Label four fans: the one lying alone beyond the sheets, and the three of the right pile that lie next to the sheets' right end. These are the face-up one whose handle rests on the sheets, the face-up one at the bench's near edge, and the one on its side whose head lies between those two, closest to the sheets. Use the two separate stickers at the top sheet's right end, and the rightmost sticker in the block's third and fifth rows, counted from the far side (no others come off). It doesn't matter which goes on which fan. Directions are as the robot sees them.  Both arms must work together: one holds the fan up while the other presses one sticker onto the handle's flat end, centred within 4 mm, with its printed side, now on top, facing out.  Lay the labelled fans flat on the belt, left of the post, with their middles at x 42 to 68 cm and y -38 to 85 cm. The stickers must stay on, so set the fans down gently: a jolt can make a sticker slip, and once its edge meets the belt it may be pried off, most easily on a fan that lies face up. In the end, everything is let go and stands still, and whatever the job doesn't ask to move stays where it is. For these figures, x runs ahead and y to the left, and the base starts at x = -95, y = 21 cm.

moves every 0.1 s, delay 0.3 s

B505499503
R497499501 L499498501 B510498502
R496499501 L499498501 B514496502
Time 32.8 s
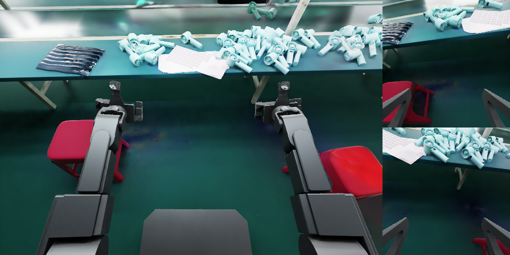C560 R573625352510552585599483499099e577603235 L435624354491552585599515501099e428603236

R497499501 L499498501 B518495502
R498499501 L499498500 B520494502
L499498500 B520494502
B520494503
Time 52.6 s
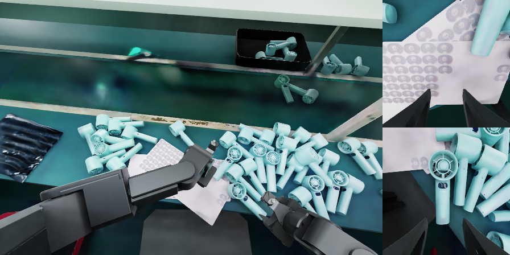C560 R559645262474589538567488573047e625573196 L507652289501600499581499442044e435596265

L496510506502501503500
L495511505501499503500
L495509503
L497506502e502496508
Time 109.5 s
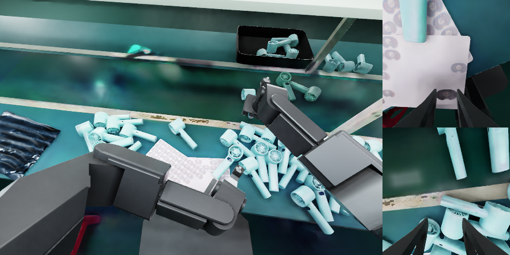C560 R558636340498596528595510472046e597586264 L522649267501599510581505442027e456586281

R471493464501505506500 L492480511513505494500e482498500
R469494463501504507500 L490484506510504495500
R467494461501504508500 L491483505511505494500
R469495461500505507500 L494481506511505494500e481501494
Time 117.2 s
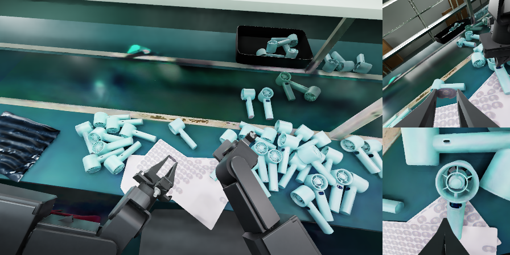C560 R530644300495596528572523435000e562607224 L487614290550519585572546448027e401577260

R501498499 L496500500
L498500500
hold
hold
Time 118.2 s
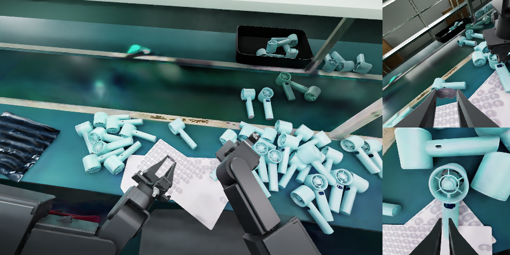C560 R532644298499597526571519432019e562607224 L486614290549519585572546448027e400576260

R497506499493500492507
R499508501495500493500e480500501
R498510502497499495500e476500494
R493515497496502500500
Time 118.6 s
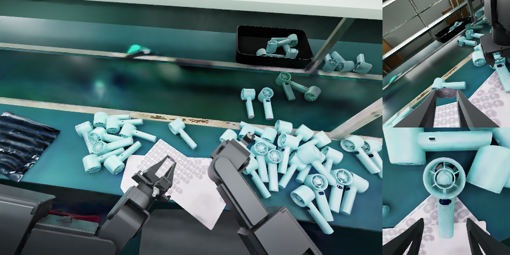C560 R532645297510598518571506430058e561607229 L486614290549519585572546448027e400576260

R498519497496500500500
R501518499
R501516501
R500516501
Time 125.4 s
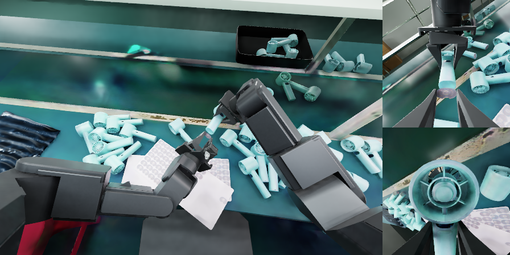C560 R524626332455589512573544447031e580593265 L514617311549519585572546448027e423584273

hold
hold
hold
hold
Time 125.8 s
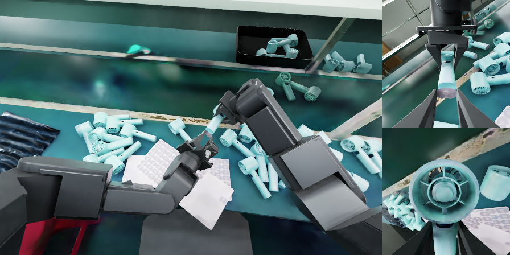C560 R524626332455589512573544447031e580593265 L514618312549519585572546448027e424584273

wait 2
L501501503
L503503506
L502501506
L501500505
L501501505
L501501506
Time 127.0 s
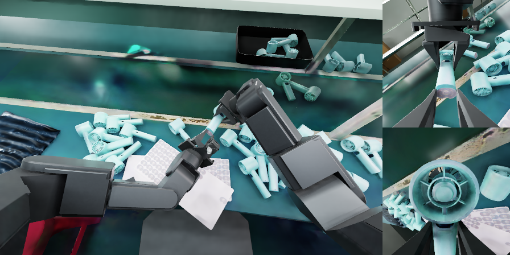C560 R524626332455589512573544447031e580593265 L516620315549520585572546448027e426584274

L501499504
L501499503
L500499502
L500498502
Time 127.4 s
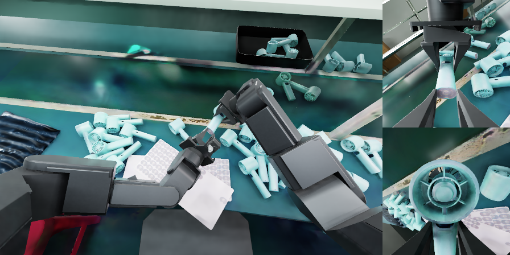C560 R524626332455589512573544447031e580593265 L516620316549520585572546448027e426584274

L500498502
L500498502
L500498502
L500498502
L500498502
L500498502
L500498502
hold
L500499501
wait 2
L500499501500500500539
R499499500 L499499501500500500539
L499499500500499500526
L499503495499500500507
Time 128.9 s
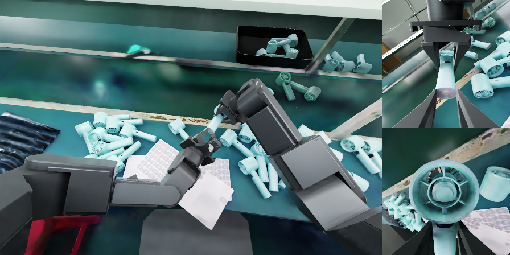C560 R525626332456589513572544447031e580593264 L517621316549520585572546448033e427584275

L501503493
L500503494
L500501496
L500501497
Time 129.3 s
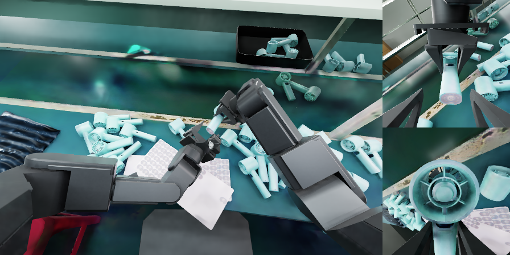C560 R524626332455589512573544447031e580593265 L517619318548518586573546449065e427584275

L500501497
L497500492
L494499487
R506504513503494494490 L490496476
R513508525505488489490e514478527 L483493469
R522511535505488486490e517471535 L490501470491499502500
R534512539506490484490 L502508475483497504500
R530515535504490485490 L513503479483497503496
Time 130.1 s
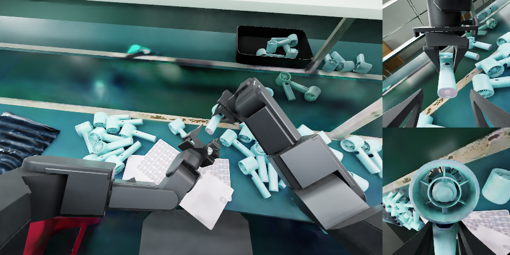C560 R523626333456589512577544454031e581591267 L514618313548518586572547450065e426584274

R526516532504489485490 L518500479484498502500
R527514535504490485490 L520498479484498502495e516507499
R529512536505490485490 L517499480484497503500e516507498
R529512536505490484490 L515501481483496502500
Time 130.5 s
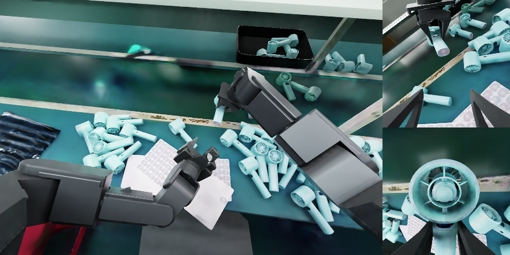C560 R529630347470594513591533475031e584582278 L512625304539542582572542444063e425585272

R526513533504490485490 L517502479484497502500
R524516532503491487490 L516502480483496502495
R517518531503492489490 L517502480483496502495
R509512518501496493490 L513498488490498500500
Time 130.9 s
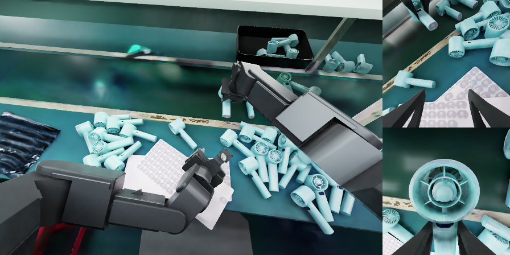C560 R538635360486597518599515496031e583574287 L516628296530564571572533440059e431587272

R509518512499500496490 L512499488490498500500
R510526515 L509504484485496503500
R510521510498503498490 L512500489490498501500
R507520504497503498490 L513501488490497501495
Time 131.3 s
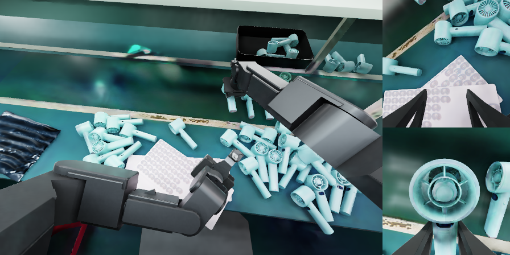C560 R543641370494597522600504507031e577567294 L520631289523578558574525437054e438589273

R507515503 L508507484485495505495
R507517499497504497490 L510503490491498502500
R505510499498502498490e480492508 L511503492491497502500
R503507501e485494507 L508510488486496504500
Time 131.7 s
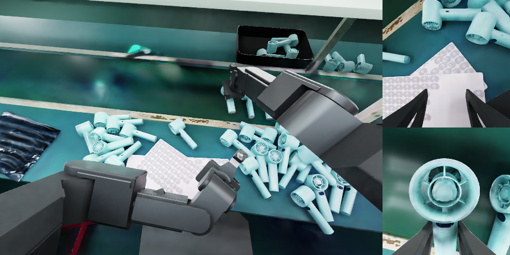C560 R544650374494597523600504509031e567563299 L522633283516589543576517437051e443590273

R502503500 L515511485483495504495
R500502501 L514510487484495505495e529491519
R497500503e496497502 L512511490486496506495
R505502499 L510509497490497506500
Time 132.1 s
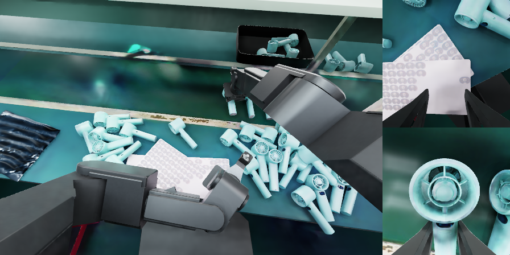C560 R545655375497598520600502506031e559563304 L524638277509597524578508438048e448594276

R505499501 L507515498492497504500
R500499502 L504518503497498502500
R497499502e496497501 L500518502498497502500
R504501499 L500516497497498501500e506496504
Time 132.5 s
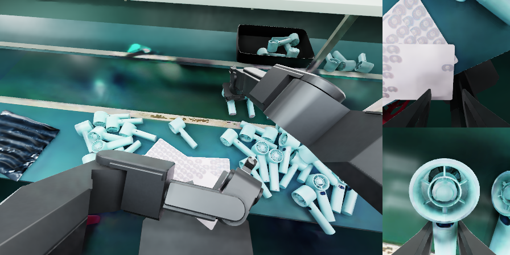C560 R545655375497598521600502507031e559562304 L528641270502600503581500441043e457591280

Re498499500 L501513498e507492509
L501506509504502501500
R506501500 L502505510
L502507507
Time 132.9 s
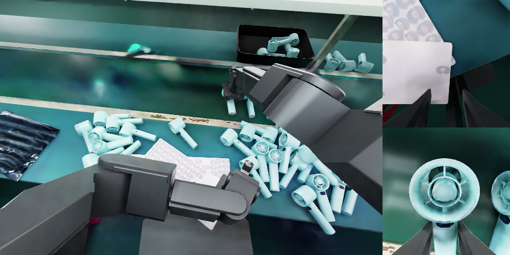C560 R544655375496598520600503506031e558562304 L528649267500600496582498443043e458592279

L501508504e505494506
R500503498 L501508503e506493507
R500503499 L502502508503501501500
L502499509
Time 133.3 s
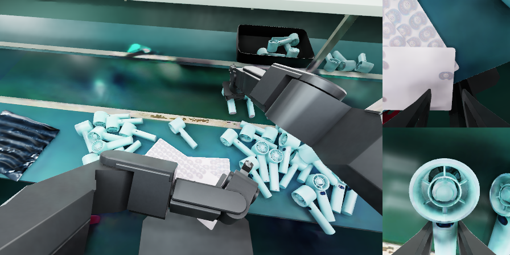C560 R544654376497598521600501507031e559562304 L529651270500600499582500442043e459591280

R502502498e498501499 L502499509
R494498501e499501499 L501499507
R486499502501500505490e497500499 L501499507
R504502501501496495490 L502499507
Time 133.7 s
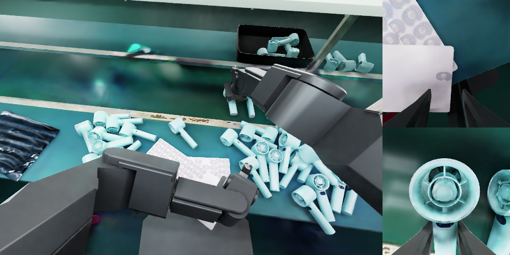C560 R547655375499598520600500506031e558562304 L529653268500600498582499443043e460590281

R502502498499504502490 L501499506
L501500503
R494500502501498501490e498501499
R503503499e497500500
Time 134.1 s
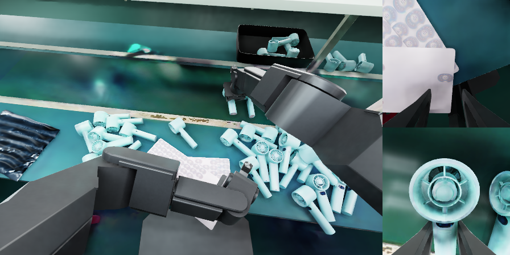C560 R546655375498598521600501505031e558562304 L529653269499600499582500443043e461590281

R505504496498503500490
R502501501501497498490
hold
R502501500
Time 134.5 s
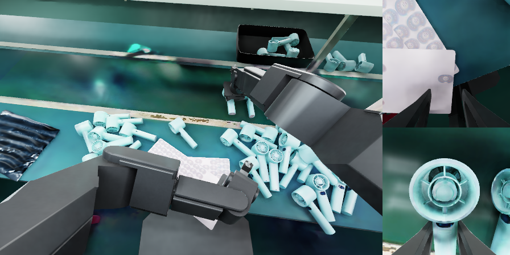C560 R544655375496598520600503504031e558562304 L529653270499600499582500443043e461590282

R502501500
R502502499e498500500
R503503498
R509501501501496494490
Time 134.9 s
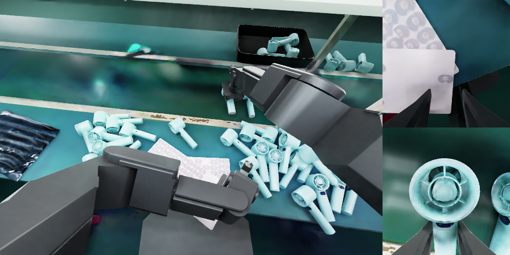C560 R544654376497598521600502507031e558561304 L529653270499600499582500443043e461590282

hold
hold
hold
hold
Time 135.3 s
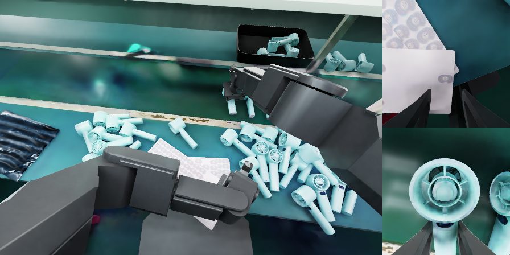C560 R545654375497598521600502507031e558561304 L529653270499600499582500443043e461590282

hold
hold
hold
hold
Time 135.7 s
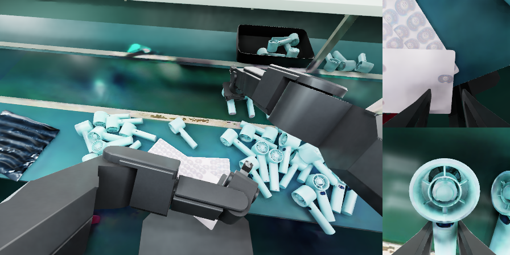C560 R544655375496598521600503506031e558561304 L529653270499600499582500443043e461590282

R500505500 L498509499
R500508500 L497515498500501499500
R500509500e489504501 L496516496
R500508500e483501502 L494517495
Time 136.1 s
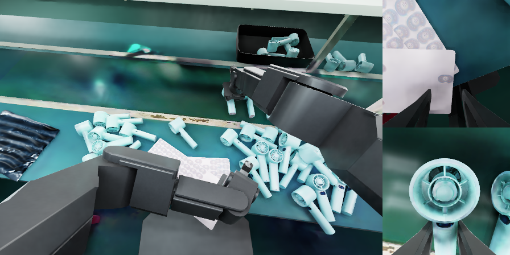C560 R544655375496598521600503506031e558561304 L529653270500600500582500443043e461590282

R505506500499501497490 L492518492e496508496
R496500503 L491517491497500502500e496507496
R494500502 L492513495
R493502501 L492513497
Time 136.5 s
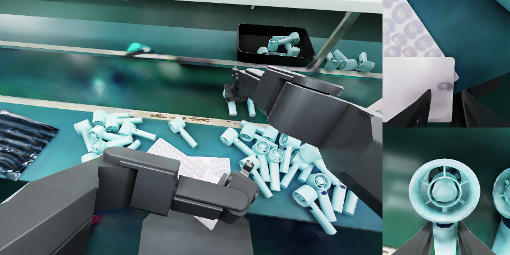C560 R547656374495598521600504505031e558561304 L531654270502600501581499441043e462590281

R493503501 L493513495
R493505500 L493514495
R493506499 L493514494
R494505498 L492513493
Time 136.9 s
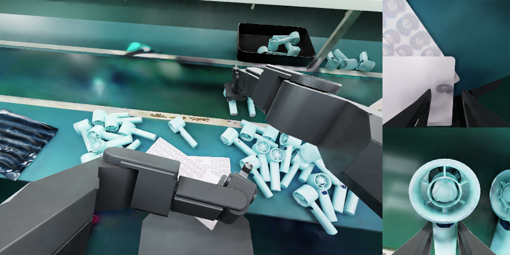C560 R548655375496598521600503505031e556560305 L531656270501600501581500441043e462591281

R494504498 L493512493
R495504498 L493510493
R494504498 L493508493
R495504497 L493507494
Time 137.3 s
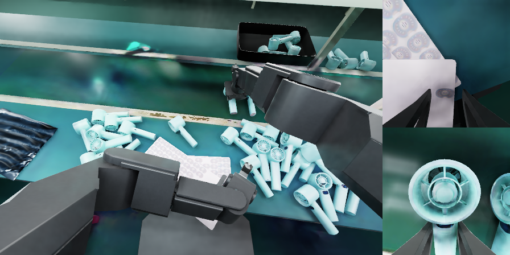C560 R548654376496598522600503505031e556559305 L531657270501600501580500440043e462591281

R495504497 L494507494
R495504498 L493507494
R495503498 L494506495
R496503498 L496504498
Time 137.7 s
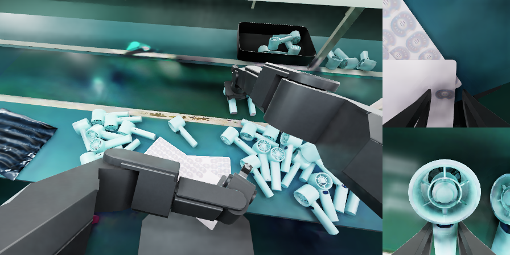C560 R547654376497598522600502505031e555559305 L530657270501600501580500440043e462591280

R496503498 L499502499
R497503498 L499502499
R497503498 L499502499
R497503498 L499502499
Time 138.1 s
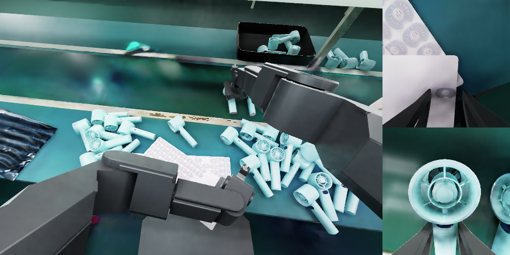C560 R547654376497597522600502505031e555559305 L529659269500600500581500441043e461592279

R498503498 L499502499
R498503498 L499502499
R499503498 L499502499
R499503498 L499502499
R499503498 L499502499
R500504499
R501503499
R500500500 L500500500 B500500500
hold
R502500501
